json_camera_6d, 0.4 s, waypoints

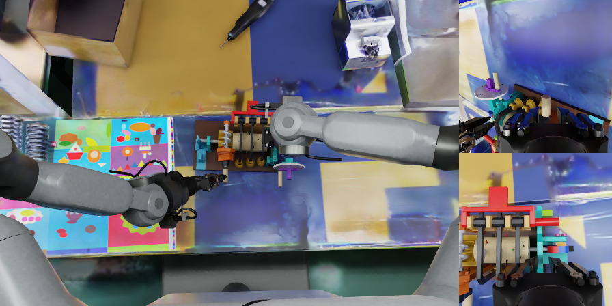R 129 -24 1075, -1 9 100, 100 2 1, 25. L -27 66 1071, 56 -12 82, -81 13 57, 31. Camera 1135, 0 -26 -96
{"right": {"position": [0.129, -0.024, 1.075], "rotation": [0.022, -0.996, 0.092, 1.000, 0.023, 0.009], "gripper": 0.025}, "left": {"position": [-0.027, 0.066, 1.071], "rotation": [0.176, 0.984, 0.021, -0.810, 0.133, 0.571], "gripper": 0.031}}

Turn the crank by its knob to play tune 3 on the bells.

{"right": {"position": [0.166, -0.032, 1.034], "rotation": [0.029, -0.996, 0.084, 0.999, 0.031, 0.012], "gripper": 0.026}, "left": {"position": [-0.068, 0.071, 1.046], "rotation": [0.175, 0.984, 0.019, -0.810, 0.133, 0.571], "gripper": 0.032}}
